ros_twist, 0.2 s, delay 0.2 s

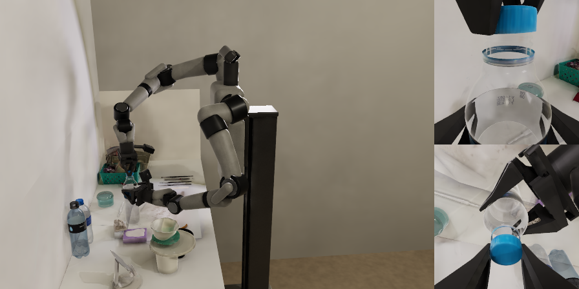R 452 23 236, 0 0 -100, -25 97 0, 29. L 458 14 156, 81 -59 5, -59 -81 0, 57. Base. Camera 284 1640 935, -11 -93 -34, -99 12 0

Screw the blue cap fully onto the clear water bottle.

right_twist: {linear: {x: 0.000, y: -0.001, z: -0.005}, angular: {x: 0.02, y: 0.00, z: -1.49}}
right_gripper: {position: 0.000}
left_twist: {linear: {x: 0.000, y: 0.000, z: 0.000}, angular: {x: 0.00, y: 0.00, z: 0.00}}
left_gripper: {position: 0.017}
cmd_vel: {linear: {x: 0.000, y: 0.000}, angular: {z: 0.00}}
